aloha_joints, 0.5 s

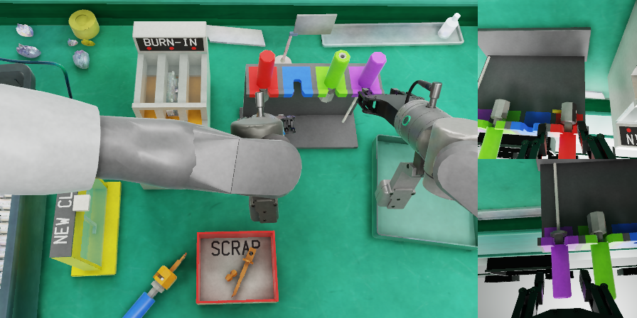R joints 33 53 -41 -118 -80 -36 64, 502 -230 256, 73 -1 -69, 2 100 0, 41. L joints -101 12 119 -100 26 14 -56, 476 -47 218, 58 -15 -80, 5 99 -14, 36. Camera 155 24 838, 38 -3 -93, -2 -100 2
[-1.759, 0.215, 2.073, -1.743, 0.453, 0.237, -0.969, 0.49, 0.575, 0.923, -0.723, -2.059, -1.392, -0.622, 1.124, 0.57]

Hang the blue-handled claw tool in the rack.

[-1.707, 0.290, 2.077, -1.794, 0.134, 0.298, -0.745, 0.49, 0.575, 0.923, -0.723, -2.059, -1.392, -0.622, 1.124, 0.58]
